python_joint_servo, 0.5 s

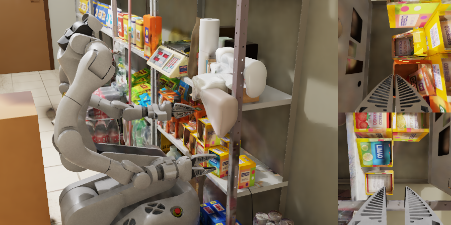R joints -113 -16 0 -102 -75 -3 -31, 438 -291 126, 100 2 0, 1 -1 100, 49. L joints 90 41 32 -116 62 27 16, 537 131 212, 97 -25 0, 0 0 -100, 2. Camera -303 -1646 915, 35 87 -34, 93 -37 0
right.servo_j([-1.970, -0.275, 0.000, -1.778, -1.305, -0.044, -0.545])
right.gripper.move(0.049)
left.servo_j([1.571, 0.723, 0.564, -2.031, 1.084, 0.468, 0.277])
left.gripper.move(0.002)

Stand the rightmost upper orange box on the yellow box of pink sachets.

right.gripper.move(0.050)
left.servo_j([1.639, 0.750, 0.555, -2.088, 1.096, 0.491, 0.284])
left.gripper.move(0.026)
